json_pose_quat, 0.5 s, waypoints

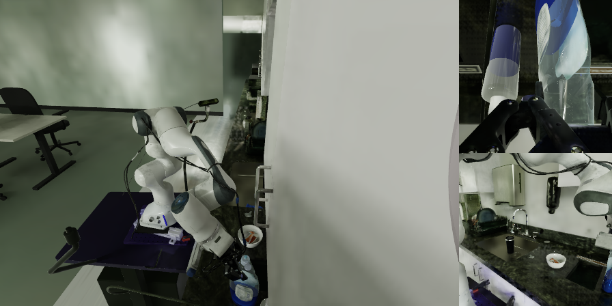R 426 -491 190, 57 -4 -82, 10 100 2, 50. Camera 388 -977 902, -2 88 -47, 100 3 0
{"arm": {"position": [0.426, -0.491, 0.190], "rotation": [0.299, 0.049, 0.953, -0.006], "gripper": 0.050}}

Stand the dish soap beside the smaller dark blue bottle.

{"arm": {"position": [0.431, -0.501, 0.182], "rotation": [0.302, 0.048, 0.952, -0.013], "gripper": 0.011}}
